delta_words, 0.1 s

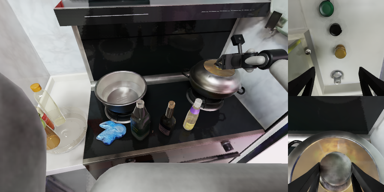R 397 383 617, -15 56 82, 98 0 18, 44. L -505 485 75, 1 100 0, 9 0 -100, 63. Base. Camera 637, 1 72 70, 100 -2 0

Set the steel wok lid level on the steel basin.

R left 2 up 4 near 3 tipnear 1 close 44 L tipaway 0 open 1 B500500500
